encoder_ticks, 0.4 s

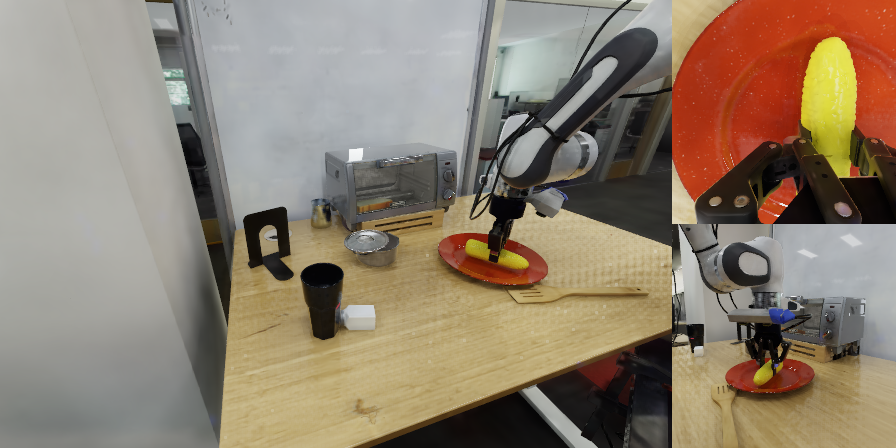R joints -12 15 -10 -134 5 149 -29, 475 -188 31, -3 1 -100, -6 100 1, 32. Camera 305 544 421, 66 -62 -42, -69 -72 -2
1916,2223,1939,524,2103,3745,1714,32

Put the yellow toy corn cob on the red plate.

1915,2221,1940,516,2108,3767,1707,0
